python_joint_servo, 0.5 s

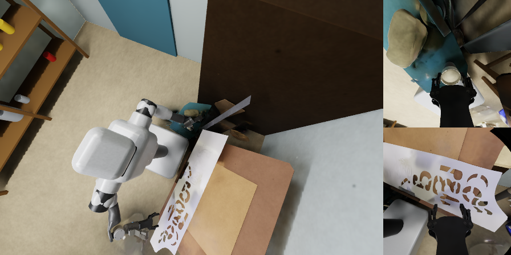R joints -30 8 51 -97 -6 7 71, 248 -434 351, 74 30 -60, 36 -93 -2, 72. L joints 19 12 -6 -75 -73 33 44, 187 341 87, 5 5 -100, 82 -58 1, 60. Camera 295 114 1492, -7 16 -99, 92 38 0
right.servo_j([-0.520, 0.144, 0.893, -1.701, -0.110, 0.128, 1.242])
right.gripper.move(0.072)
left.servo_j([0.336, 0.201, -0.096, -1.303, -1.275, 0.570, 0.773])
left.gripper.move(0.060)

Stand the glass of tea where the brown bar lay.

left.servo_j([0.305, 0.204, -0.081, -1.232, -1.256, 0.554, 0.733])
left.gripper.move(0.072)
